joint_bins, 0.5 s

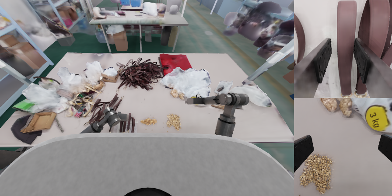R joints 117 -79 -85 -112 13 110 0, 481 -376 202, 50 1 -86, 1 -100 -1, 94. L joints -92 -89 144 -109 8 102 -50, 387 227 30, 20 0 -98, -3 -100 -1, 30. Torso joints 414. Base. Head 0 55. Camera 64 3 846, 58 -1 -82, 1 -100 1

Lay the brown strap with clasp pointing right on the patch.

128 128 128 128 128 128 128 254 113 128 125 108 113 154 150 92 128 128 128 128 128 128
